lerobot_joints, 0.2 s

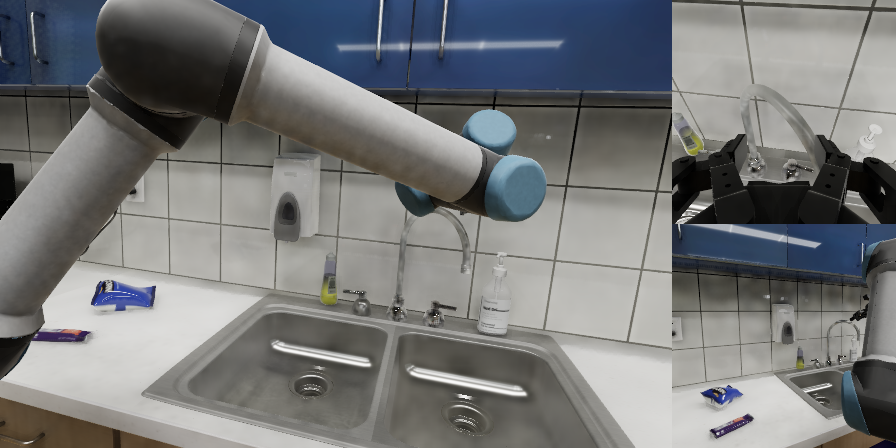R joints -238 -54 72 -142 -38 -49, 696 -494 344, 86 13 -50, 14 -99 0, 60. Camera -156 -447 429, 96 23 -17, 25 -97 6
{"j1.pos": -238.1, "j2.pos": -54.4, "j3.pos": 71.9, "j4.pos": -141.8, "j5.pos": -37.6, "j6.pos": -49.0, "grip.pos": 70}

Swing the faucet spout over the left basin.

{"j1.pos": -236.0, "j2.pos": -47.3, "j3.pos": 54.6, "j4.pos": -127.3, "j5.pos": -35.5, "j6.pos": -54.8, "grip.pos": 70}
